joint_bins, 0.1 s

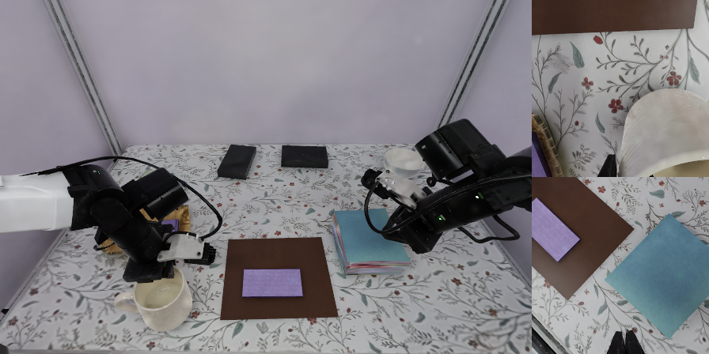R joints 29 72 62 -53 -9 -15, 246 -226 175, 33 35 -87, 73 -69 0, 0. L joints -44 88 60 -53 1 43, 209 190 88, 12 -13 -98, -99 -4 -12, 10. Camera -81 -20 578, 77 4 -64, 4 -100 -1

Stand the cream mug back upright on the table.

128 128 128 128 128 128 0 128 129 123 134 128 128 0
